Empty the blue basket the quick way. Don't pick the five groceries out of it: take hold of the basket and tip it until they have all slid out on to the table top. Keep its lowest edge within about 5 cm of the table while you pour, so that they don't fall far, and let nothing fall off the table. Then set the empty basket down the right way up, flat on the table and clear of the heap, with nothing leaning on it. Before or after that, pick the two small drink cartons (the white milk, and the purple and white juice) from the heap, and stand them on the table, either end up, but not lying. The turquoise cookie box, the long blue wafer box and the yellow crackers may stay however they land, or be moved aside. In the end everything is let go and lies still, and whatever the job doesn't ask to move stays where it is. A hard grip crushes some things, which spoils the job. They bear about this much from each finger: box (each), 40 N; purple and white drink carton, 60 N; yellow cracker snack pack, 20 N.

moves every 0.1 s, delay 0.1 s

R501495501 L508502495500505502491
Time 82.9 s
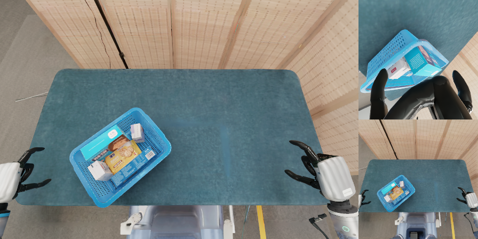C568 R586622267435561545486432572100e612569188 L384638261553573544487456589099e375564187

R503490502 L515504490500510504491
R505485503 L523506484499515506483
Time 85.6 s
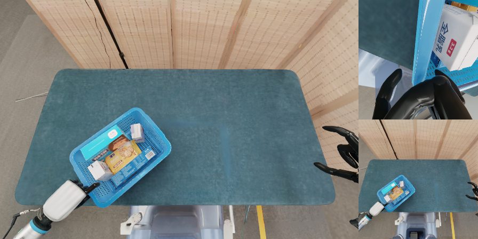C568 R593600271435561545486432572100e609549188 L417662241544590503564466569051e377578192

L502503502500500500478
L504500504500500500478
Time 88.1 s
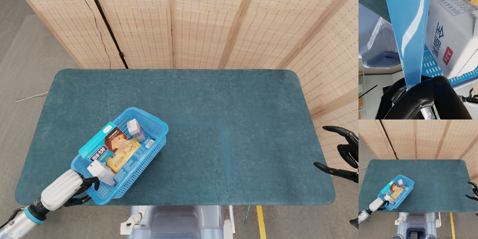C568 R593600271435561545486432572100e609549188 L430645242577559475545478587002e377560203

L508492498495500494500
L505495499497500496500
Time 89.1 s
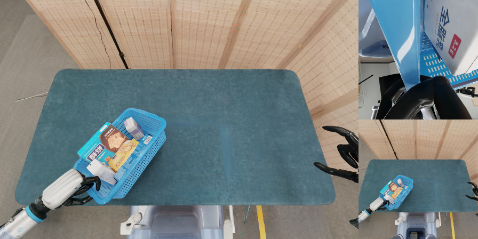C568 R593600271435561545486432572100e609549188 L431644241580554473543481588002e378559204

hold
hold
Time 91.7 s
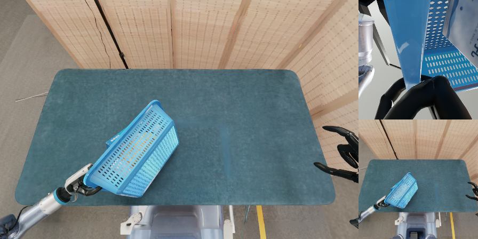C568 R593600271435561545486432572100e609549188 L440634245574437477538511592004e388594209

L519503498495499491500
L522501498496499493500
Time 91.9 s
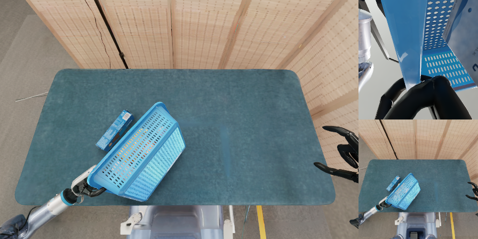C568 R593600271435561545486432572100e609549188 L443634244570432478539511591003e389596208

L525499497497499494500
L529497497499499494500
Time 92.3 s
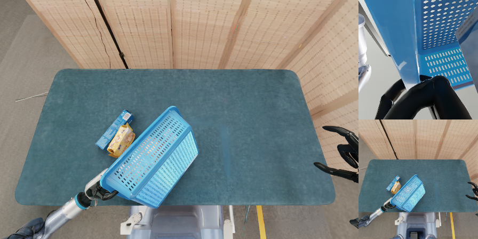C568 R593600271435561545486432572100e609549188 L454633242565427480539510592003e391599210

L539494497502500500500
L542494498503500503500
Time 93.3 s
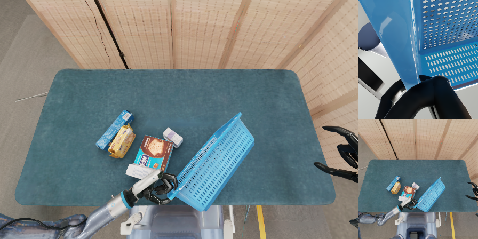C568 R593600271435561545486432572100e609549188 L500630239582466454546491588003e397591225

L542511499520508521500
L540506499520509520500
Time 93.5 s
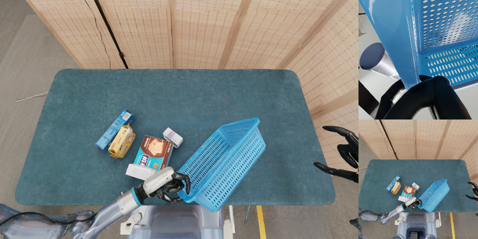C568 R593600271435561545486432572100e609549188 L508633239583487446552485584003e401589229

L534504500520509519500
L530506500521510518500
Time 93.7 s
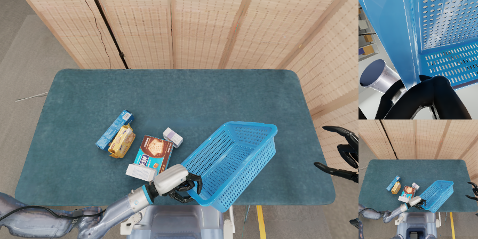C568 R593600271435561545486432572100e609549188 L516634240580509441559480578003e405587234

L527511501522511517500
L524515502523512517500
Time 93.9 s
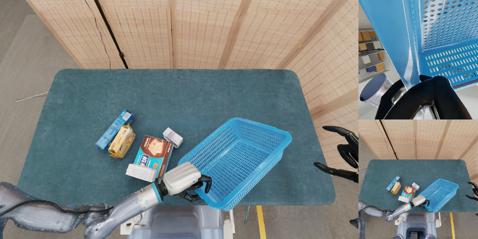C568 R593600271435561545486432572100e609549188 L522635240574529439567475570003e411583239

L522521503523512516500
L521524503524511514500
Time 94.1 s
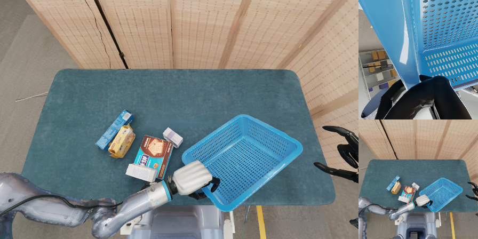C568 R593600271435561545486432572100e609549188 L526638242564548440576472559003e418580243

L518528503523510512500
L516531503521509511500
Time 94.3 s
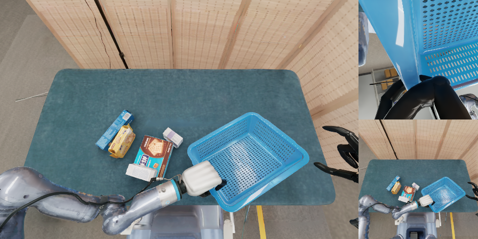C568 R593600271435561545486432572100e609549188 L530643243555565447583470548003e425579245

L513532503518507509500
L511531502516506508500
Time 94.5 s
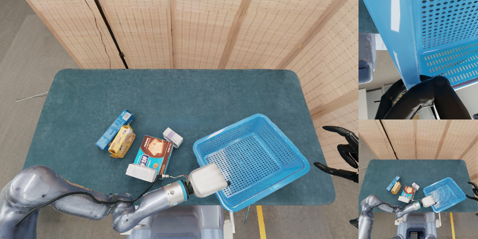C568 R593600271435561545486432572100e609549188 L533649244547576454587469538003e431580246

L507528502512505506500
L506524501508504504500
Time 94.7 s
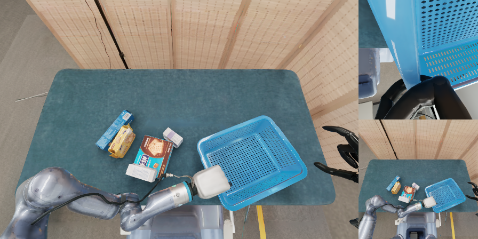C568 R593600271435561545486432572100e609549188 L535655245541582461590470532003e436583246

L503520501506502503500
L502515499503501502500
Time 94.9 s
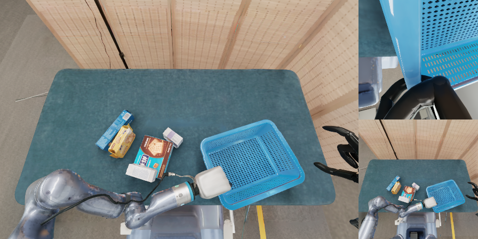C568 R593600271435561545486432572100e609549188 L536659245539585465591470528003e438585245

L500511499
L499510500
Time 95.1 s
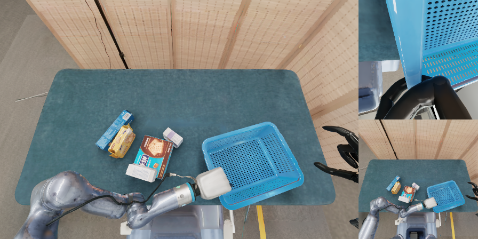C568 R593600271435561545486432572100e609549188 L537660245539586467591470527003e439587244

L498508499
L498506499
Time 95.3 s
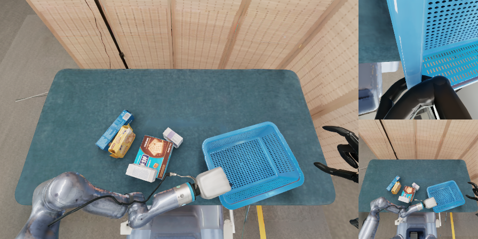C568 R593600271435561545486432572100e609549188 L537661246539586467591469527003e440587244

L498506498
L498506498
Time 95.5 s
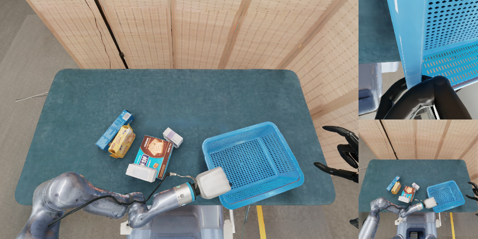C568 R593600271435561545486432572100e609549188 L537661246539586467591469527003e440588244

L498505498
L498505498
L498504499
L499503499
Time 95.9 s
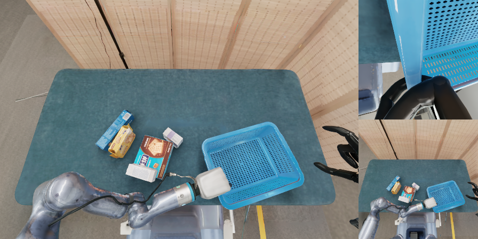C568 R593600271435561545486432572100e609549188 L537662245538586466591470527003e440588244

hold
hold
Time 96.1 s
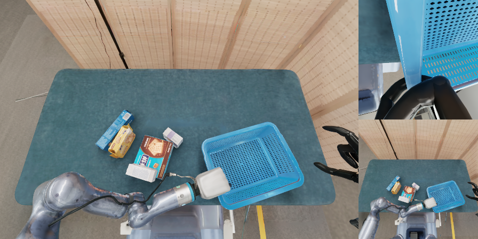C568 R593600271435561545486432572100e609549188 L537662245538586466592470527003e440588244

hold
L500500500500500500514
L499500500500500500510
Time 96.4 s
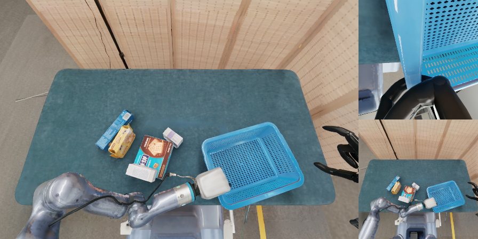C568 R593600271435561545486432572100e609549188 L537663245538586466592471527003e440588244

L499500500500500500517
L499499500500500500516
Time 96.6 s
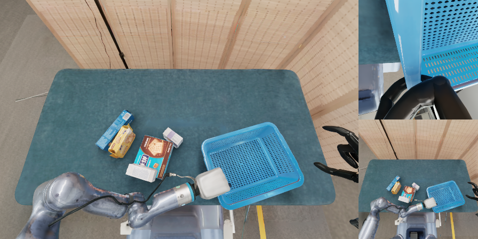C568 R593600271435561545486432572100e609549188 L536663245538586466592471527010e440588244

L498497499500500500529
L496496500500500500523
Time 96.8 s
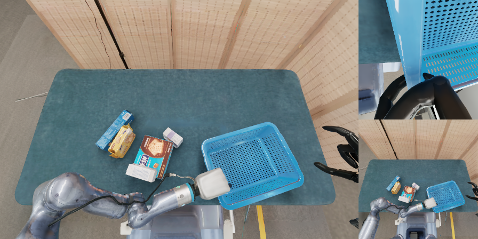C568 R593600271435561545486432572100e609549188 L536663245537586466592471527020e439588244

L496490501500499500527
L496485501500499500519
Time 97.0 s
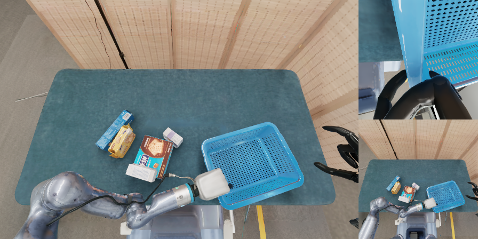C568 R593600271435561545486432572100e609549188 L535662244537586466592471527038e439587244

L492477501499499499518
L486472502499498499513
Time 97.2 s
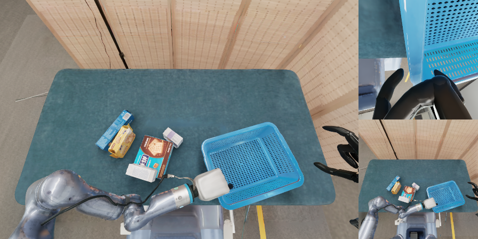C568 R593600271435561545486432572100e609549188 L534658244537586466592471527050e437584245

L474471505498496498510
L465471505497494498506
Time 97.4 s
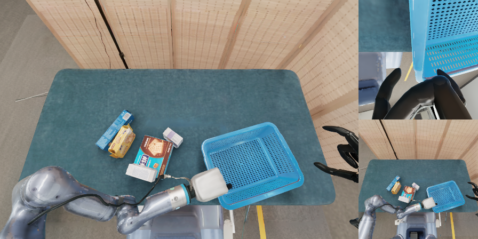C568 R593600271435561545486432572100e609549188 L531653244538586465591471529058e433580246

L452477507496492498505
L444481506494491497500
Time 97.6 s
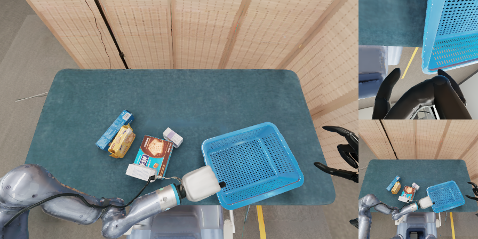C568 R593600271435561545486432572100e609549188 L523647245541584465589470534059e425575246

L437487509493489497500
L436488510493488496500
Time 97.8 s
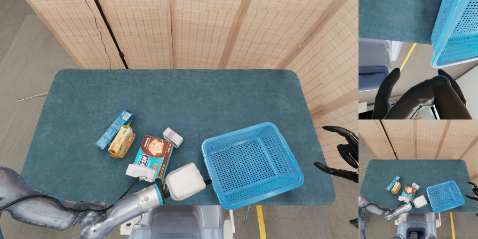C568 R593600271435561545486432572100e609549188 L511644246546581464586470541060e415571243

L435492511492485496500
L435495512491483495500
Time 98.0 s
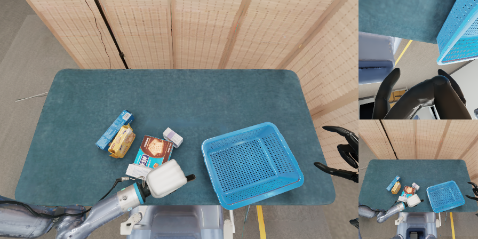C568 R593600271435561545486432572100e609549188 L498641248552577463581470551060e405568238

L436498514489481494505
L435501516488479494505
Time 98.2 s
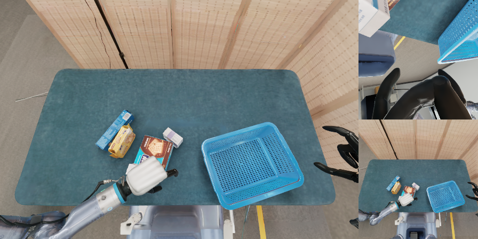C568 R593600271435561545486432572100e609549188 L485640250560571464572471563060e396565232

L436503517487477494500
L437505517486477494500
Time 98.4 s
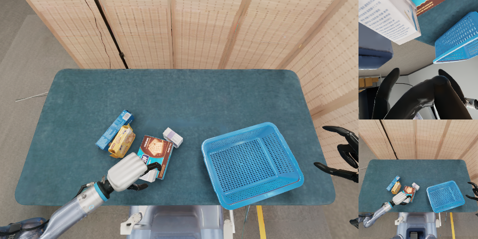C568 R593600271435561545486432572100e609549188 L473641253569564467559475576061e390563226

L447510515488479495500
L456514513490482496500
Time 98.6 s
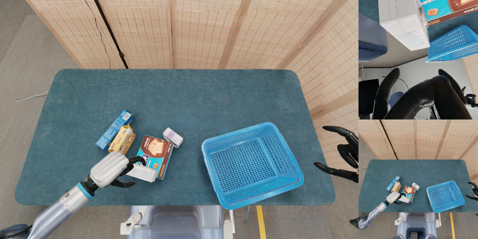C568 R593600271435561545486432572100e609549188 L461642256577558473545481587061e387561222

L471515509492487496500
L480516507495490498500
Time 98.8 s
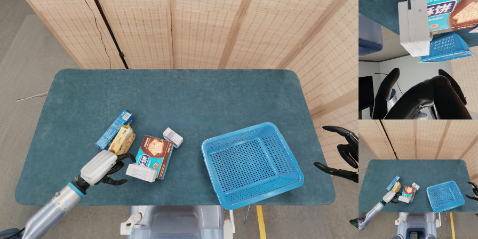C568 R593600271435561545486432572100e609549188 L453645258582553478534486593061e385561219

L494515503497495499500
L501514502
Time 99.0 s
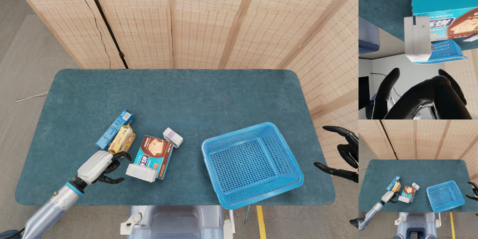C568 R593600271435561545486432572100e609549188 L450648259584552481528489595061e384563219

L503508502
L500503501
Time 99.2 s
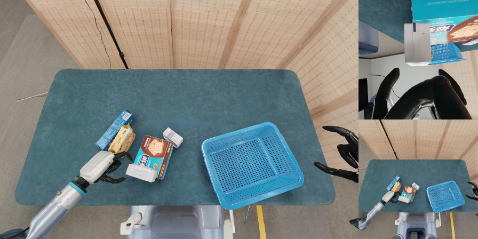C568 R593600271435561545486432572100e609549188 L450651260584552481528489595061e384566219

hold
hold
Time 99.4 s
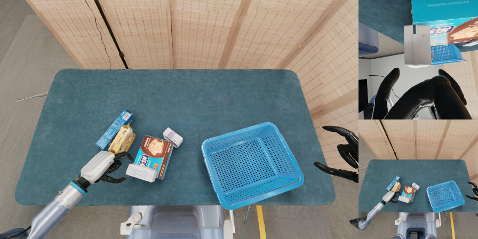C568 R593600271435561545486432572100e609549188 L450651260584552481528489595061e385566219

hold
L501502500
L502505500
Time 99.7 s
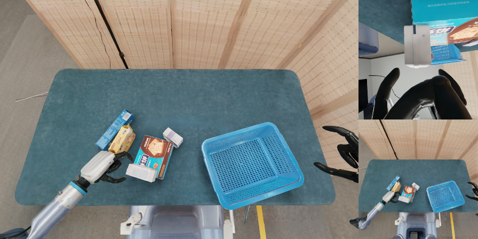C568 R593600271435561545486432572100e609549188 L450651260584552481528489595061e385566219

L503507500
L502507501
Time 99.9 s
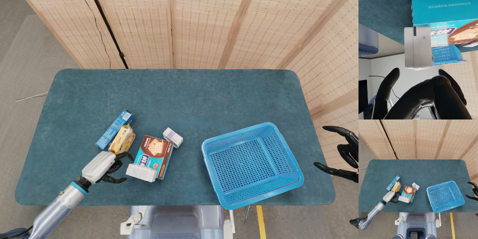C568 R593600271435561545486432572100e609549188 L451652260584551481528489595061e385568219

L502506501
L502507501
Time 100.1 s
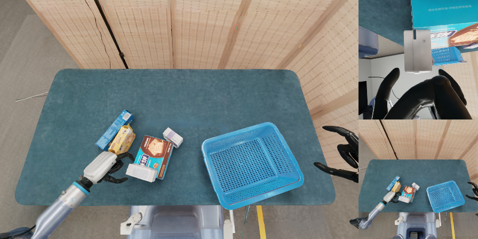C568 R593600271435561545486432572100e609549188 L451654260584551481528489595062e385569219

L503507501
L503507500
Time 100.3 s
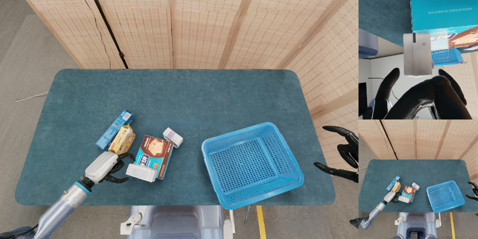C568 R593600271435561545486432572100e609549188 L452655260584551481528489595062e385571219

L503506500
L502507500
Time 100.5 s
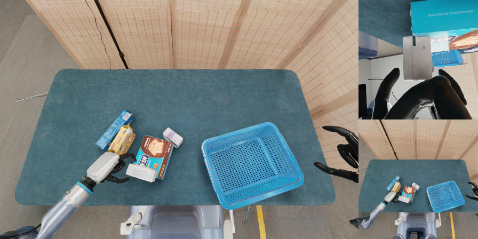C568 R593600271435561545486432572100e609549188 L452657260584551481528489595062e385572219

L502507501
L502507501
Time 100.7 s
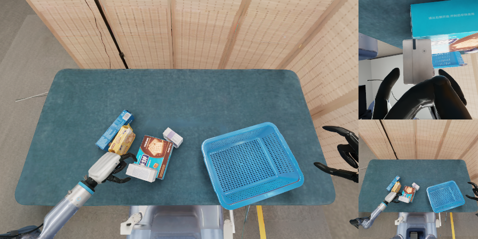C568 R593600271435561545486432572100e609549188 L453658260584551481528489595062e386574219

L503506501
L502505500
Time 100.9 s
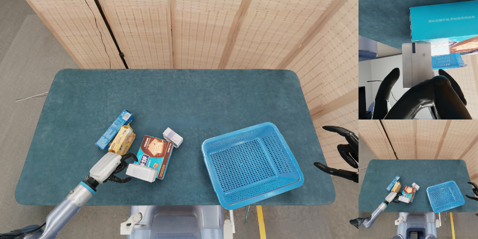C568 R593600271435561545486432572100e609549188 L453659260584551482528489595062e386575220

L501503500500500499460
L500501500500500500460
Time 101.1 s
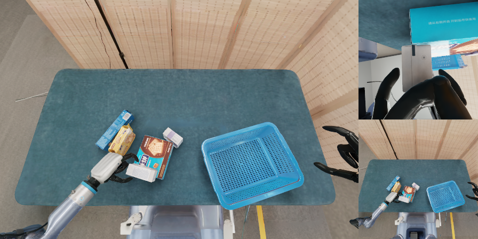C568 R593600271435561545486432572100e609549188 L454660260584551482528489595055e386576220

L500500500500500500460
L500500500500500500466
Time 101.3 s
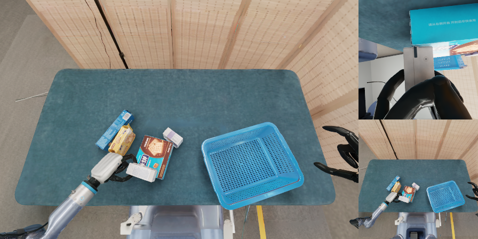C568 R593600271435561545486432572100e609549188 L454660260584551482528489595039e386576219

L500500500500500500466
L500500500500500500466
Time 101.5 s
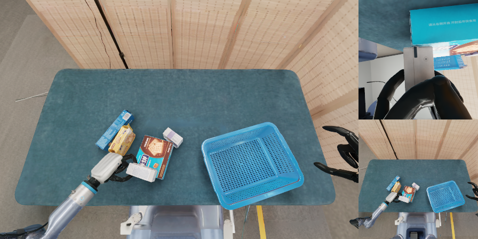C568 R593600271435561545486432572100e609549188 L454660260584551482528489595039e386576219

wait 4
L499493500503502505490
L497487500507503509490
L493481500509505513490
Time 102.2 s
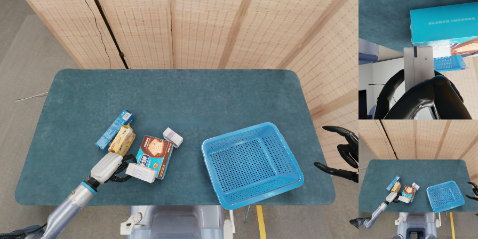C568 R593600271435561545486432572100e609549188 L453659260580556482530487594039e386574220

L490478501511506515490
L485475502514507518490
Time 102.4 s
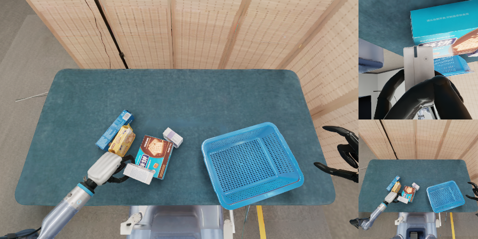C568 R593600271435561545486432572100e609549188 L451656259573566483536485592039e385570219

L481475500515508520490
L477479499515508521490
